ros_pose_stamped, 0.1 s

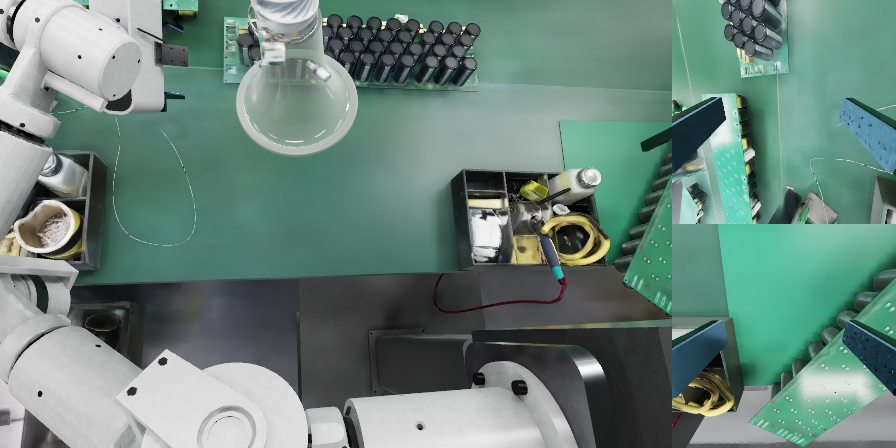R 414 -420 164, 2 -1 -100, -2 -100 1, 94. L 526 515 199, 48 -20 -85, -87 4 -50, 94. Camera 94 369 809, 25 -16 -96, -5 -99 15
right_pose: {position: {x: 0.4145, y: -0.4199, z: 0.1636}, orientation: {x: 1.000, y: -0.011, z: 0.009, w: 0.003}}
right_gripper: {position: 0.0940}
left_pose: {position: {x: 0.5255, y: 0.5153, z: 0.1986}, orientation: {x: -0.647, y: 0.712, z: -0.245, w: 0.114}}
left_gripper: {position: 0.0940}

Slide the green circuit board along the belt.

right_pose: {position: {x: 0.4126, y: -0.4181, z: 0.1625}, orientation: {x: 1.000, y: -0.011, z: 0.009, w: 0.003}}
left_pose: {position: {x: 0.5636, y: 0.5259, z: 0.1912}, orientation: {x: -0.715, y: 0.625, z: -0.286, w: 0.130}}
